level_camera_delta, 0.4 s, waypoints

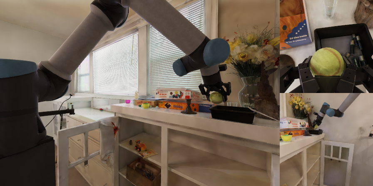R 402 51 591, 43 86 29, 58 -1 -81, 59. Camera 148, 0 3 100, 100 1 0

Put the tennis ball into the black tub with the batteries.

R580504480494480485476
